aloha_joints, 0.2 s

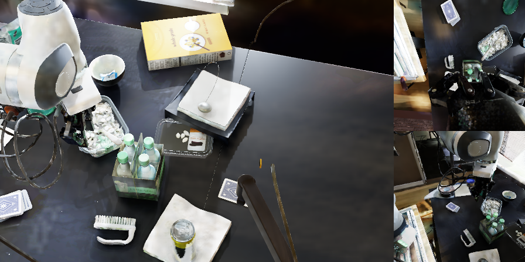R joints 29 -11 -44 -142 -11 133 90, 441 -119 279, -1 0 -100, 100 -9 -1, 42. Camera -89 -400 1037, 59 4 -80, 7 -100 0
[0.508, -0.195, -0.769, -2.476, -0.193, 2.313, 1.564, 0.47]

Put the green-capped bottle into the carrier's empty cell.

done
